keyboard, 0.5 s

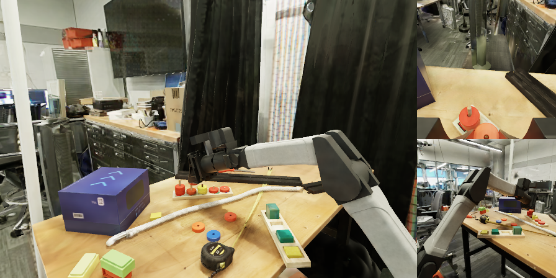R -58 323 743, -68 36 64, 68 -2 73, 32. Camera 393, -1 23 97, 100 2 0

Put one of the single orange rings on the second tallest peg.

> a2 f9 w5 i1 q1 l2 x12
